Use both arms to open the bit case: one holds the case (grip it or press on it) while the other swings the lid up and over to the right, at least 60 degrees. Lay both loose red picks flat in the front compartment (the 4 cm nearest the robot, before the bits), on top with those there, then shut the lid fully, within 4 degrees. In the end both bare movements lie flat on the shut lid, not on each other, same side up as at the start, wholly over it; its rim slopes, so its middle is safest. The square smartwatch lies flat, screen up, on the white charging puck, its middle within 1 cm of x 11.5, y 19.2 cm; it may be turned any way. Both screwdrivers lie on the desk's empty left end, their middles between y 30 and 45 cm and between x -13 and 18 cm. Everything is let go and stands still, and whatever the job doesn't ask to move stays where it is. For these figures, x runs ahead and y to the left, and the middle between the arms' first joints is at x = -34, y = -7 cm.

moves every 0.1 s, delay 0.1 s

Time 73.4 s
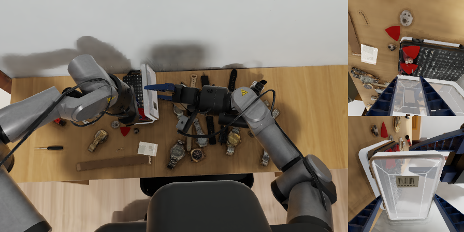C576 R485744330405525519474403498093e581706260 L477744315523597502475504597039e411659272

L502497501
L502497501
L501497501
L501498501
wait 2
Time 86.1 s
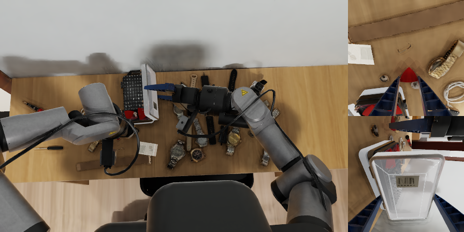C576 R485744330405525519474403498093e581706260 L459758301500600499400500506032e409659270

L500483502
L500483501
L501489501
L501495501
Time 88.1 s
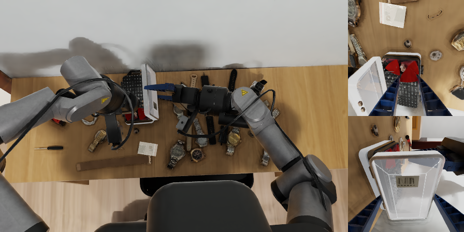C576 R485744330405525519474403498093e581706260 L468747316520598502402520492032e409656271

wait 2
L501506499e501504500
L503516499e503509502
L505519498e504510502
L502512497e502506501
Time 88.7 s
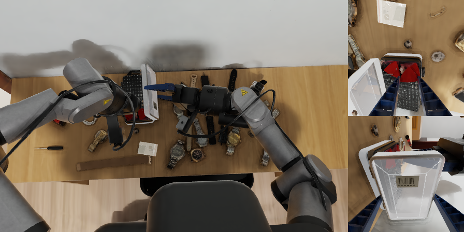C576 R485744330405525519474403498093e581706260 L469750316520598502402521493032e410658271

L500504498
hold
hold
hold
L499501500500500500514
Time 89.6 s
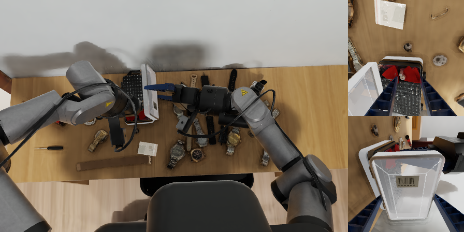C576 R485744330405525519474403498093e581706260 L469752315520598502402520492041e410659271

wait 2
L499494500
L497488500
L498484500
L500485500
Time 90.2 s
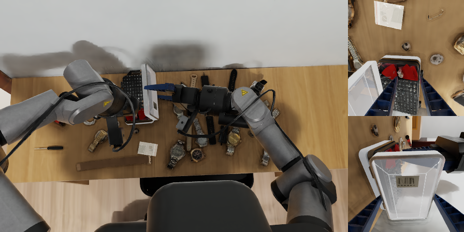C576 R485744330405525519474403498093e581706260 L468750315520598501402520492041e409658271

L501485500500500499495
L502484500500500499495
L502486501
L502492500
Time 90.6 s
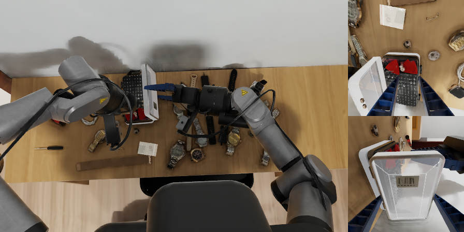C576 R485744330405525519474403498093e581706260 L467745315520598502402520492036e408655270

L502496500
L502498499
L502498500
L502498500
L502498500
L502498500
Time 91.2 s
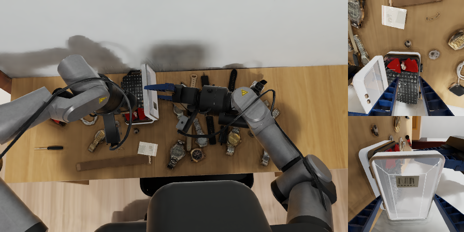C576 R485744330405525519474403498093e581706260 L467744315521598502402521492036e408655270

hold
hold
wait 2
L490500497500500502500e496498496
L465499488500501506500e485491486
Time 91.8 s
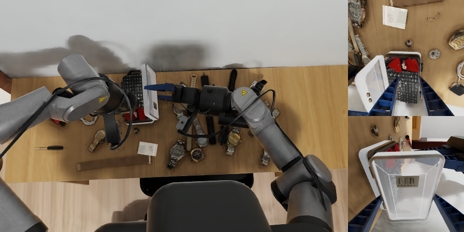C576 R485744330405525519474403498093e581706260 L467743315520598502402520492036e407654269

L436497478500502512500e473484474
L422497468499502515500e469480466
L431496466499502513500e473481466
L453497475499501508500e482487475
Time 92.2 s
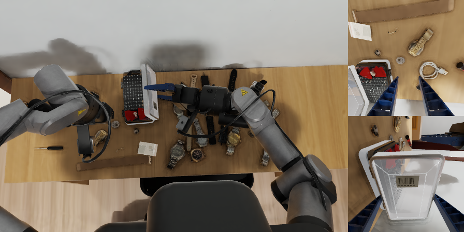C576 R485744330405525519474403498093e581706260 L444741306505600501400505495036e399648260

L480499488499500504500e493495489
L494501497
L499501499
hold
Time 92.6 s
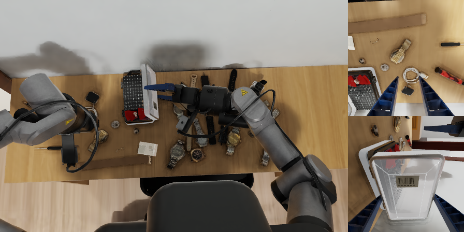C576 R485744330405525519474403498093e582706260 L436740301500600500400500495036e395646255

hold
R496501499501500492490
R492503497501500483490
R490503496502499479490
R491504496502498479490
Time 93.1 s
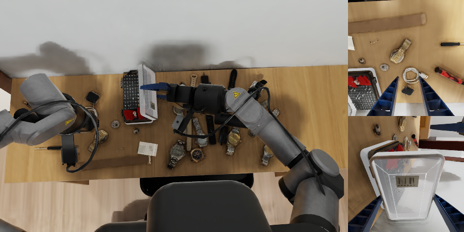C576 R483744330410538520461408499093e585701264 L436741301500600500400500495036e395646255

R492505496502498479490
R492505497502498479490
R492506497502498479490
R492506497502498479490
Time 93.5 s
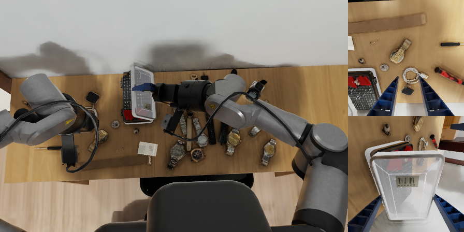C576 R480745330425562521436423497093e585687276 L436741301500600500400500495036e395646255

R493507497502498479490
R493507497502499479490
R492507498502499480490
R492508498501499480490
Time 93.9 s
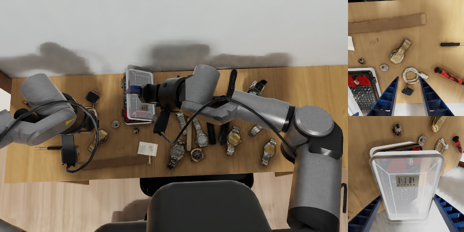C576 R477748329446581523416445495093e574678284 L436741301500600500400500495036e395646255

R493508498501499479490
R494508498501500479490
R495508498502500480490
R495508498501499480490
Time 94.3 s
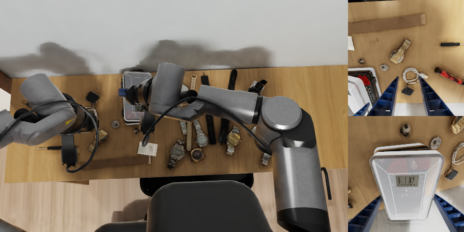C576 R475751329471593524404472494093e556673287 L436741301500600500400500495036e395646255

R495509499501499479490
R495509499501500480490
R496505499501500488514
R498501498501500497508
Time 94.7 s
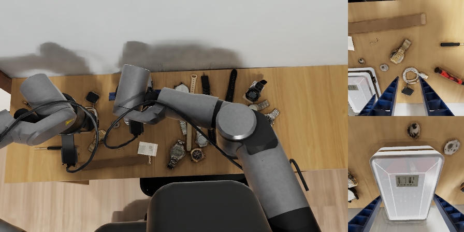C576 R474754329497597525400498493094e535670283 L436741301500600500400500495036e395646255

R500500499500500500506
hold
hold
R499501498
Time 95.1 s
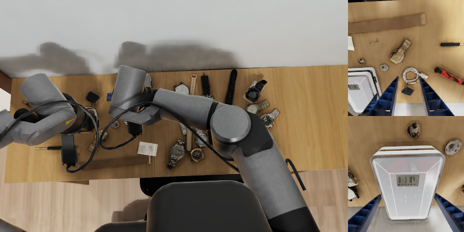C576 R474754329498597526400500493100e533669282 L436741301500600500400500495036e395646255

R500495497
R500489496
R500485497
R500484498e503483505
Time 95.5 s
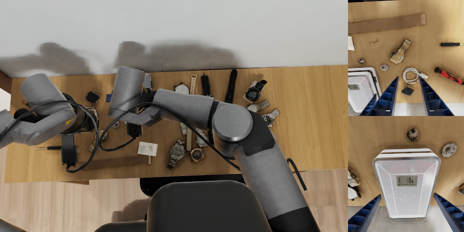C576 R474752327498597525400500493100e534668283 L436741301500600500400500495036e395646255

R500484498e502481505
R502483501
R501484499
R500488498
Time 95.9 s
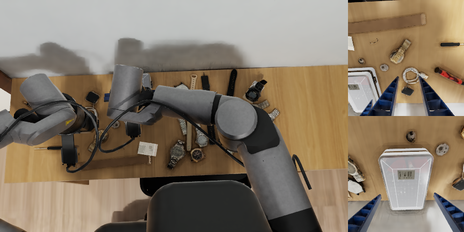C576 R474746326498597525400500493100e535663285 L436741301500600500400500495036e395646255

R500493499
R501497500e499493501
Re499494500
R501498503
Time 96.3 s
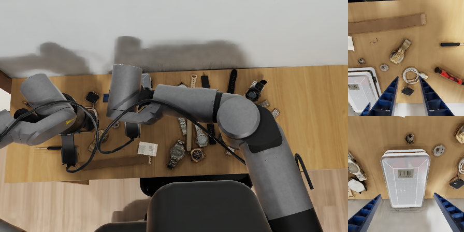C576 R474743325498597525400500493100e536660285 L436741301500600500400500495036e395646255

hold
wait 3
R502500500e502500501
R506501499498501502500e511502504
R513501498495502505500e523504507
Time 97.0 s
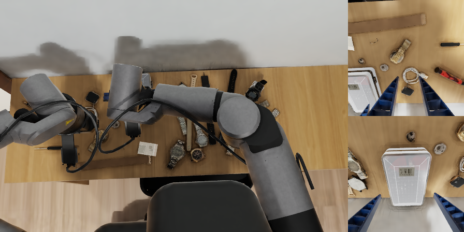C576 R474743326498597525400499493100e538660286 L436741301500600500400500495036e395646255

R520501498492503507500e536507509
R527499498492504509500e546509509
R533496498492504511500e557511506
R540493499493505512500e565511502
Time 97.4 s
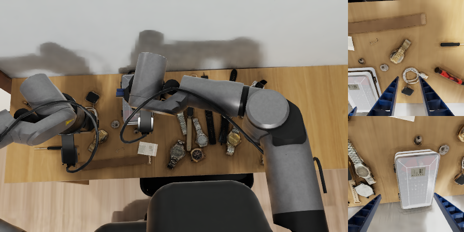C576 R483742325488598516401488497100e552662289 L436741301500600500400500495036e395646255

R548489500495505512500e570510495
R554485499497505511500e574508487
R560482498500505510500e574506479
R563481495502505507500e571501472
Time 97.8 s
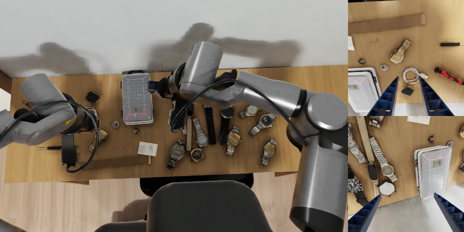C576 R503737326474596512404473505100e580665286 L436741301500600500400500495036e395646255

R565481491504504504500e566496466
R562480487505503502500e559491462
R559482483506502499500e551487461
R553484481506501497500e542484462
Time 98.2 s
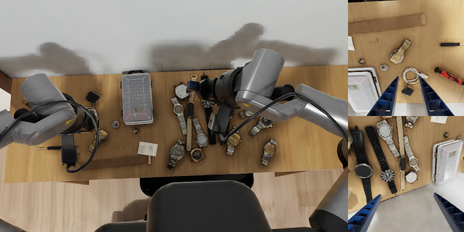C576 R528728322470593520406468508100e605663273 L436741301500600500400500495036e395646255

R544486480505500496500e533483466
R535489482504499496500e524484472
R525493485503499496500e516487479
R515496490501499497500e509492488
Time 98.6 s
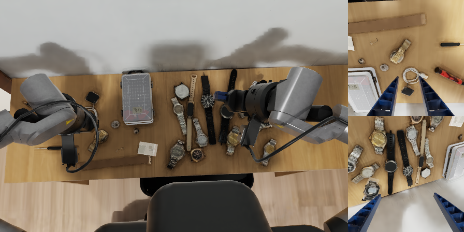C576 R545723316475593526404473505100e618657261 L436741301500600500400500495036e395646255

R505499495e503497496
hold
hold
hold
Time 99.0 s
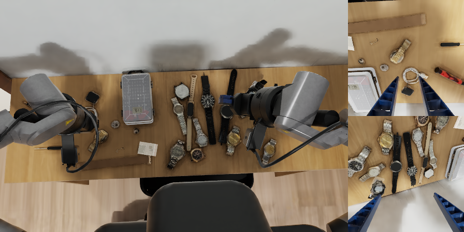C576 R547722314476593527403474504100e619655259 L436741301500600500400500495036e396646256

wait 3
L506503503500505499500e503502505
L520511509500516499500e511507517
L535519516500526499500e522511530
L544523518500532500500e531512536
L540521515501531501500e531510532
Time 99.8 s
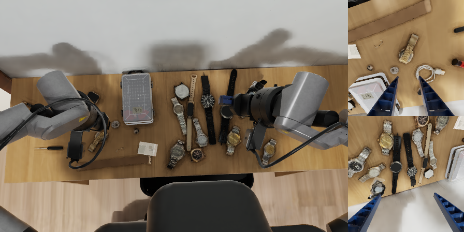C576 R547722314476593527403474504100e619655259 L446746305501600499403501523036e401649262

L527513510501521501500e522506520
L511505505500508500500e510502508
L502500503
hold
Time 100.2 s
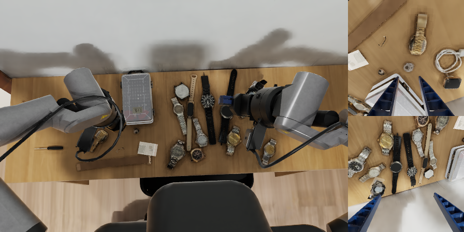C576 R547722314476593527403474504100e619655259 L455751308500600500411500546036e409651270

hold
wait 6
L500513501e503507503
L500537502e508521506
L500545498e509526507
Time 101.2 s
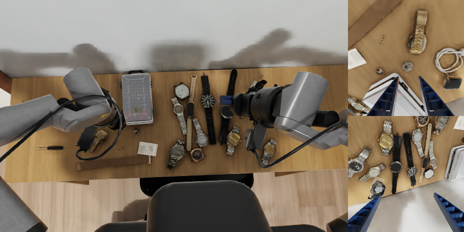C576 R547722314476593527403474504100e619655259 L455754309500600501411500546036e409652271

L500527495e505516503
L501507498
hold
hold
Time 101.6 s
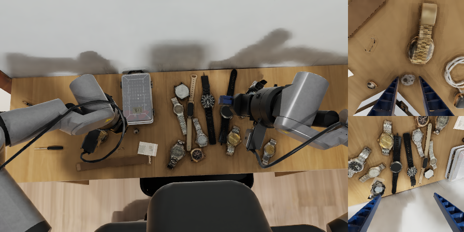C576 R547722314476593527403474504100e619655259 L455763309500600500411500546036e411658272

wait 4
L501501500500500500495
L500501500500500500495
L501501499500500500495
L501501498500500500495
L501501498500501500495
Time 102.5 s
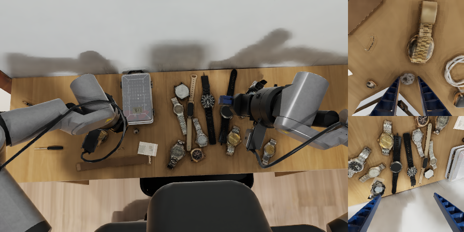C576 R547722314476593527403474504100e619655259 L455763309500600500411500546030e411658272

L500501498500501500495
L499501498499501500495
L499501499499500500495
L499501499500499500495
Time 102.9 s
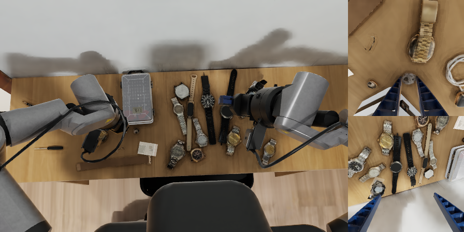C576 R547722314476593527403474504100e619655259 L455763309500600500412500547025e411658272

L499501498500500500495
L499501498500500500495
L499495498499500500508
L499489498
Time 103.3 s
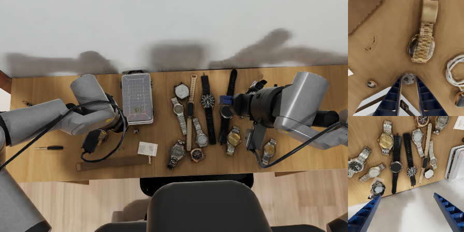C576 R547722314476593527403474504100e619655259 L455763309500600500411500546025e411658272

L499484501
L501482503
L501482502
L500482502
